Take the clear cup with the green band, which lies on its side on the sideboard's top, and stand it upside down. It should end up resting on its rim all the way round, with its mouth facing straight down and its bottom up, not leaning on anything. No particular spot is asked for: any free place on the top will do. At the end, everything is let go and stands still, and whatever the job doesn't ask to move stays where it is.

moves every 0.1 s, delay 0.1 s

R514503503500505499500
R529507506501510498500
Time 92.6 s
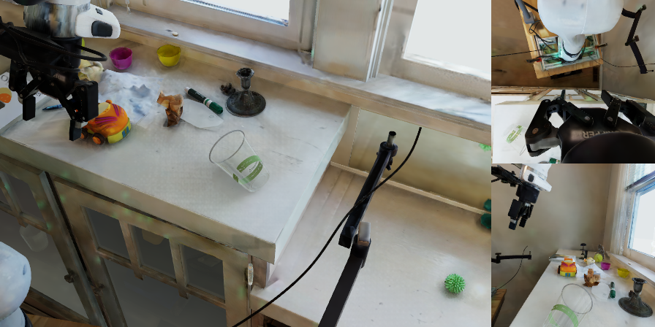C546 R421640403478594475410490541087e386579313

R543510508501515497500
R538508507501513498500
R540508508501515498500
R543507510501516497500
R547506511500518496500
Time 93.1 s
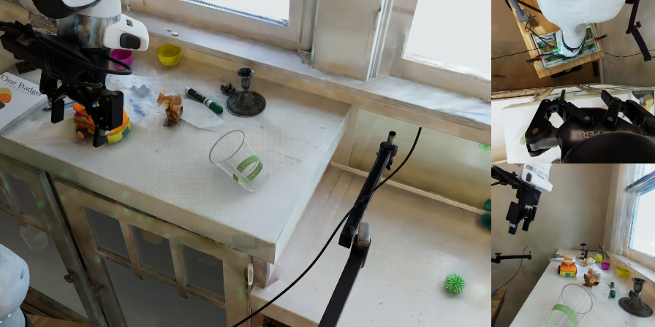C546 R433644405475595481417489554087e387577318

R551506511500520496500
R554507512500521497500
R549506511500519497500
R550507511500521497500
R551507512500522498500
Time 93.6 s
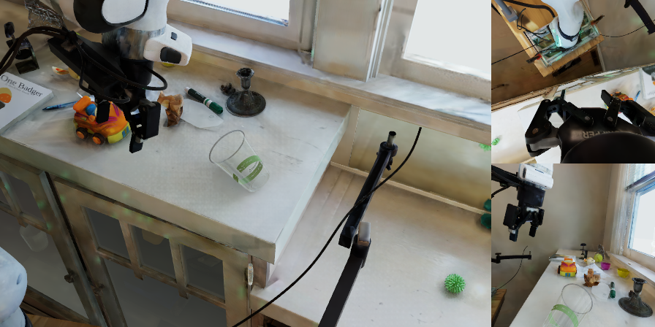C546 R447648408474596488429490570087e389574324

R543505511500520498500
R544506512500521499500
R545507514501524500500
R537505513501519500500
R539506512501521501500
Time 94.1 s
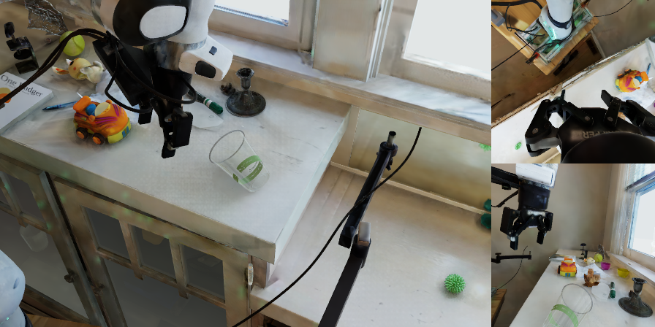C546 R462652410474597495448491585087e393572332

R542506513501524501500
R545507514501527502500
R547509513501529502500
R546509513501529503500
R545509512501529503500
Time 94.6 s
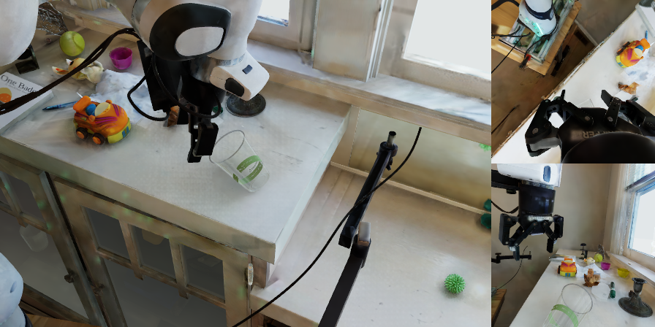C546 R475656413472596504474489596087e399571340

R542509512500529504500
R540508511500529504500
R538508511500529505500
R537507511500529505500
R535507510500529506500
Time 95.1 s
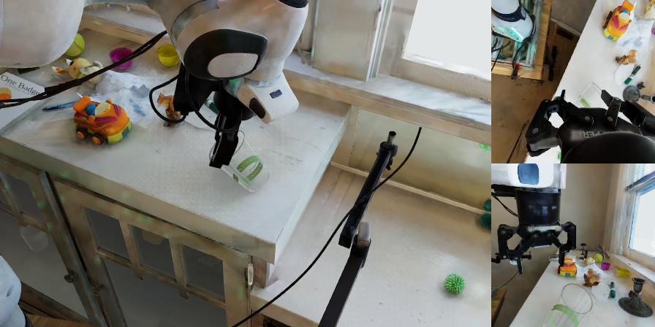C546 R487660416470594515509487599087e405571348

R533506509500529507500
R531506508500529507500
R529505508500528507500
R522502507500521505500
R520501506500519506500
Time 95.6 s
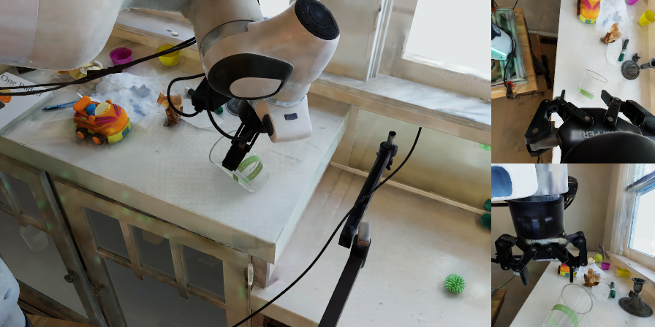C546 R496664418469592525541489591087e410572354

R518500506500519506500
R517500505500518505500
R517501505500519506500
R516501505500521507500
R515500505500519507500
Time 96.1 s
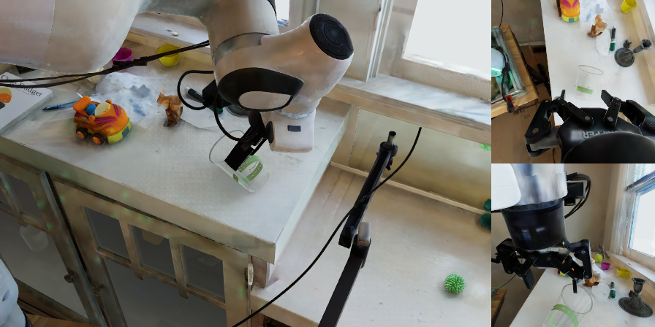C546 R500666419468589531559493580087e413573356

R515500504500521508500
R515499504500523509500
R513498503500518507500
R511497503500512504500
R509497503500507502500
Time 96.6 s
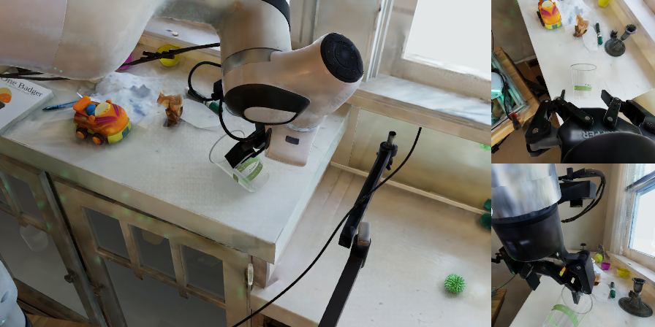C546 R502667420467586539576500565087e415573357

R507496503500505501500
R507496503500504500500
R507496503500503500500
R506497502
R505498502
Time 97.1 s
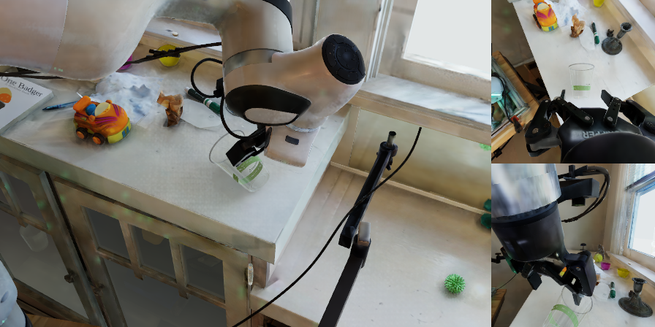C546 R503666420468586540579500562087e415573357

R503500501
hold
hold
hold
hold
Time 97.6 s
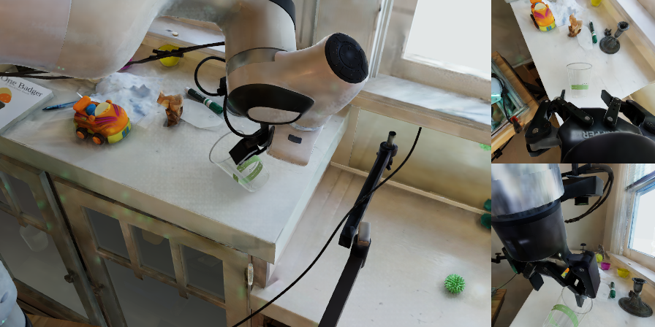C546 R504666421468586540579501561087e416574358

R498499500
R498499499
R498499499
R498499500
R498499500
R498499500
R498499500
R498499500
R496514501
R494528502
R492540503501501500500
R495539502
R496538503
R496533504
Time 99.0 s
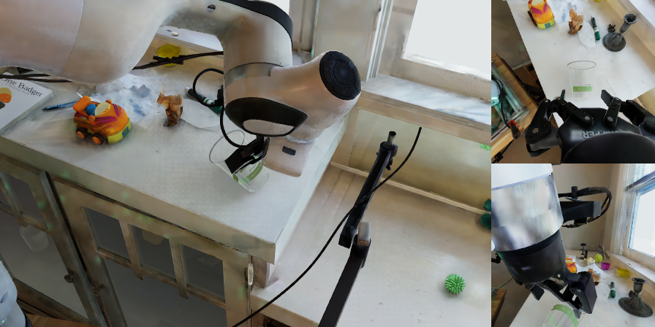C546 R502674422467585540580502560087e417574360

R497530506
R497527505501499497500
R498524504501499497500
R498521503501499497500
R498518503501499497500
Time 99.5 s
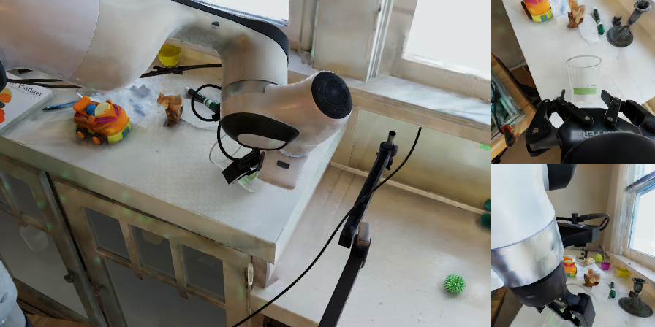C546 R501683424467585541580502560087e418575362

R498517503501499497500
R498516503500499497500
R499515502500498497500
R499514502500498497500
R500512502501499497500
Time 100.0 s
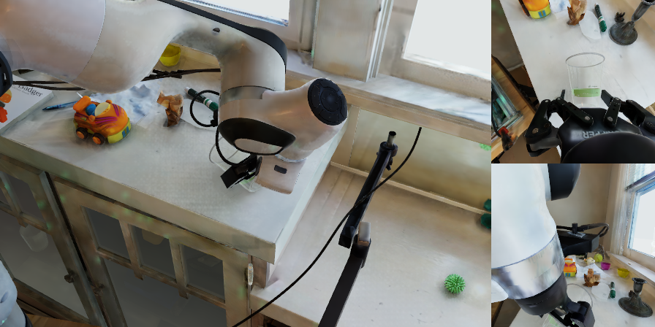C546 R500686424467585540580503560087e419576363

R500510502
R500509501
R500508500501499497500
R500508500501498497460
R499507500500499498460
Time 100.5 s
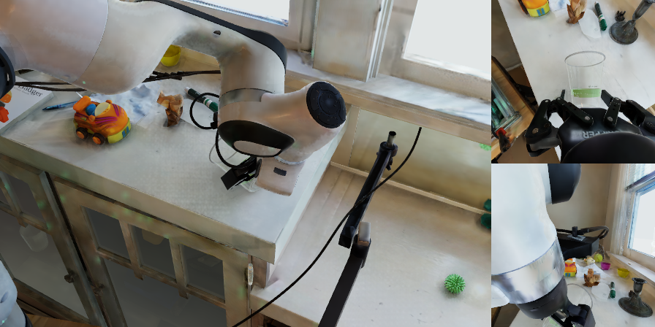C546 R500687425468585541580501560084e419576364

R499505500500499499460
R500502500500500500460
R501501499500500500460
R501501499500500500460
R501501499500500500460
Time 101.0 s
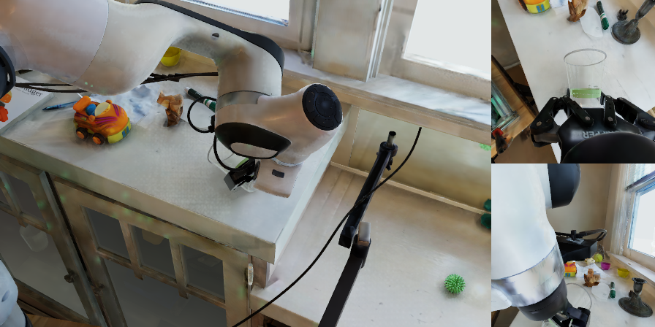C546 R500688425469586541579500561065e419576364

hold
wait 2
R500487498493500496490
R501474497487500491490
R501465495481500487490
R500458496478501484490
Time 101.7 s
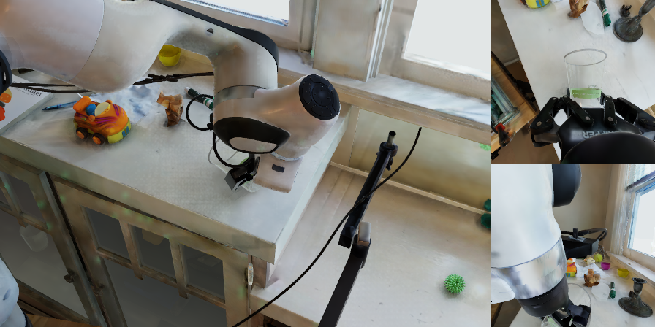C546 R501686424474591532578501562065e417575362

R499458495478502483490
R500460494479503482490
R500465491479503482490
R501469489479503482490
R501474488478503482490
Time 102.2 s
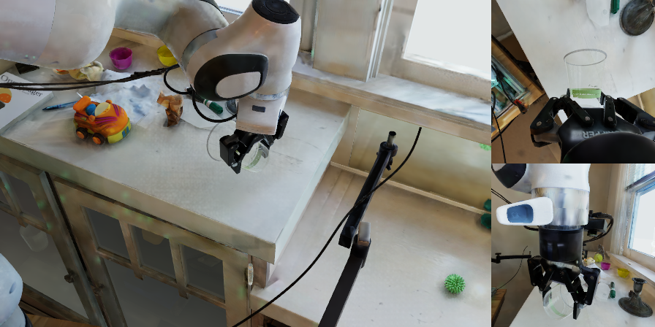C546 R502675423492599508578501563065e410572357

R501476487478503482490
R500479485478503482490
R499480484478504482490
R500482482477504482490
R500483482477504482490
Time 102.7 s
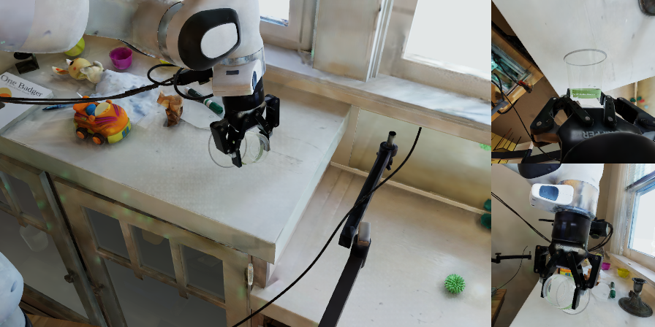C546 R503670420516596479578501563065e407572357

R501485482477503481490
R503487483477503480490
R504491485477503480490
R505493486477504480490
R506495488477504480490
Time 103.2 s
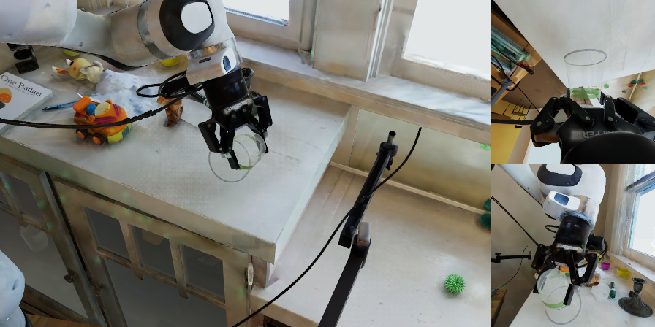C546 R503669415533584456578502563065e406572360

R507496489477503479490
R507497491478503479490
R507497492479502480490
R507495494484502483490
R507495496485502484490
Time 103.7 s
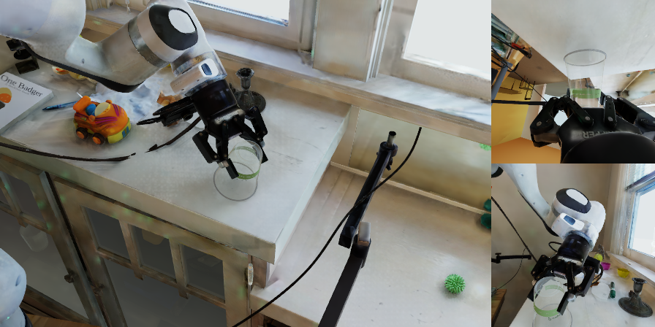C546 R503671412548561436578504562065e408574369

R507498497486502485490
R507500497485502484490
R506500500489502487490
R506499501494502490490
R506499502498502494490
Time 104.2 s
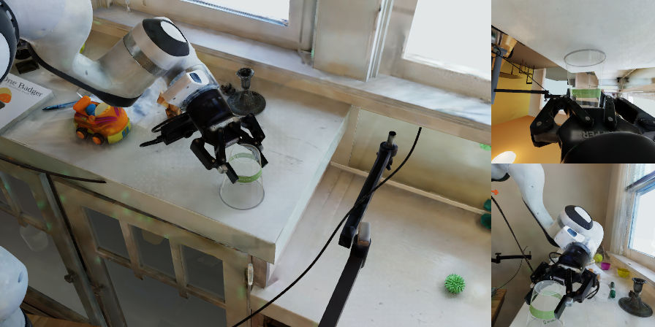C546 R503672411555542428578503562065e410577376

R506499501500502496490
R506499501500502496490
R506499501500502496490
R506499501500502496490
R506499501500502496490
R506502501501502497490
R506505501502502498490
R506506501502502498490
R506509501502502498490
R506512501502502498490
R506513501502502498490
R506516501502502498490
R500500500500500500490
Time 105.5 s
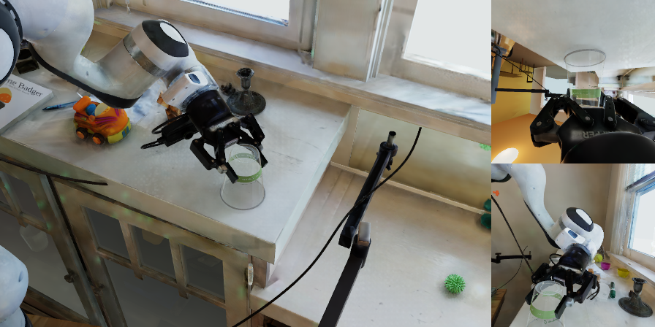C546 R503672411555541427579503562065e410577377

hold
R500499500
hold
R500499500500500500522
R500499500500500500522
R499499501500500500522
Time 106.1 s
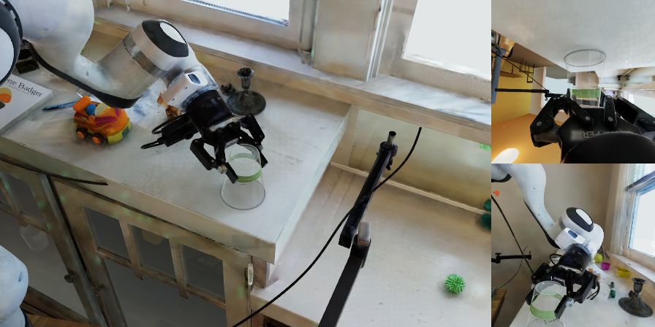C546 R503672411555541427579503561071e410577377

R500498501500500500516
R496474507501500499507
R493452512
R488431518
R484419521
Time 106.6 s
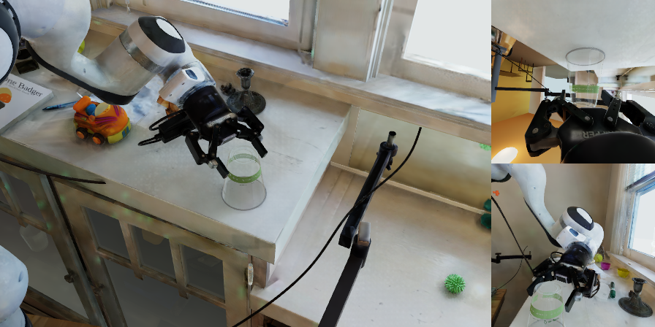C546 R502668413556540428578503562087e409577376

R486437515
R490459508
R495480501
R498490498
R498493498
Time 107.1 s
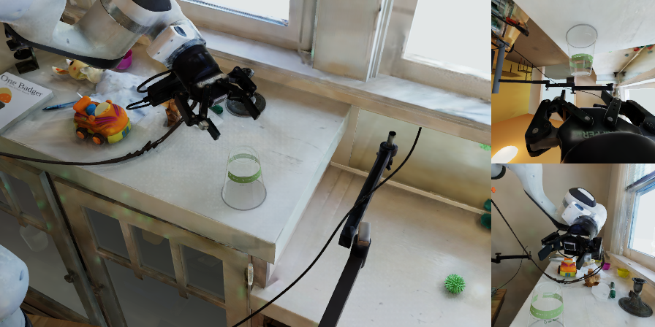C546 R499652418557542429578502563087e406575371

R498493498
R499493499
R499494501
R500496501
R500498501
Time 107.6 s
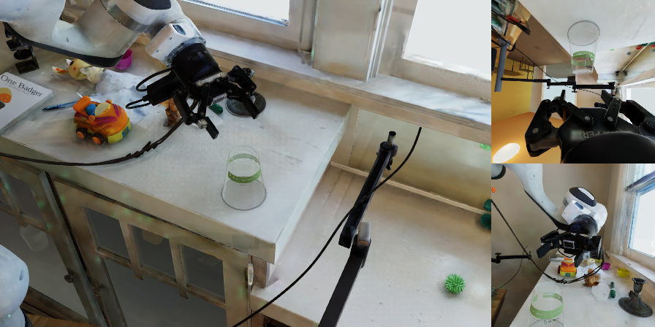C546 R498650418556541428579502562087e406575371

hold
hold
hold
hold
hold
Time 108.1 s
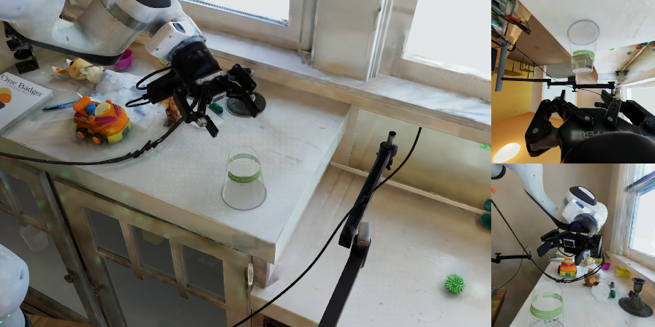C546 R498650418556541428579502562087e406575371

hold
hold
hold
hold
hold
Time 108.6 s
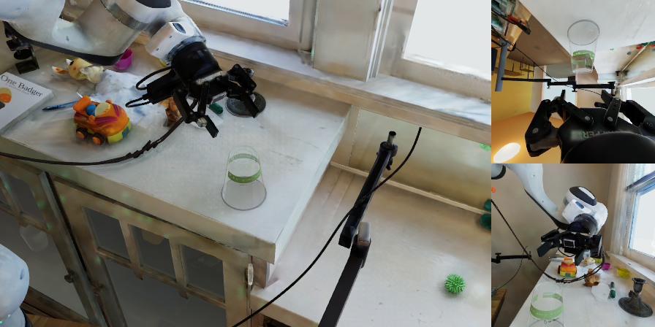C546 R498650418556541428579502562087e406575371

hold
hold
hold
hold
hold
